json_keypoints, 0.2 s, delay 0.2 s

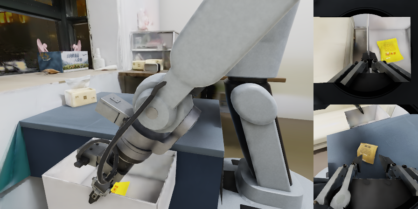R 246 72 63, 26 67 -69, 93 -35 0, 50. L 365 524 -46, 56 1 -83, 1 -100 0, 3. Camera 132 790 272, 28 -92 -28, -96 -29 0
{"right": {"points": [215.5, -8.6, 146.6, 213.2, 84.6, 63.3, 279.1, 59.6, 63.3]}, "left": {"points": [297.8, 522.9, 53.1, 365.5, 512.5, -46.1, 365.2, 535.6, -46.0]}}

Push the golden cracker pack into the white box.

{"right": {"points": [197.9, -28.8, 135.4, 199.1, 64.6, 52.5, 262.8, 38.3, 52.4]}, "left": {"points": [297.8, 522.8, 53.2, 365.5, 513.8, -46.0, 365.2, 533.8, -46.0]}}
